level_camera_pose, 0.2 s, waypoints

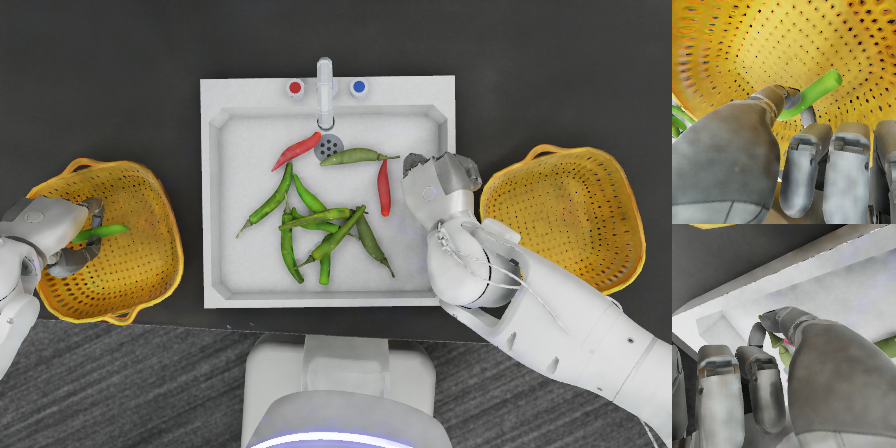R 140 800 62, 26 91 34, 36 23 -90, 2, tips -41 -89 189, -40 -97 188, -24 -75 101, -4 -76 95, 16 -83 86. L -370 785 -28, 1 99 -15, -13 15 98, 9, tips -40 84 194, -40 100 193, -21 73 101, -1 75 98, 17 80 87. Camera 856, -1 100 -2, 100 1 0
R535700266526591534536523410002t500500500i500500500m500500500r500500500l500500500 L408696243501599485487515598009t500500500i500500500m500500500r500500500l500500500

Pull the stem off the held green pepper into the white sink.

R535702266526591533536523410001 L408699243502599485487515598009
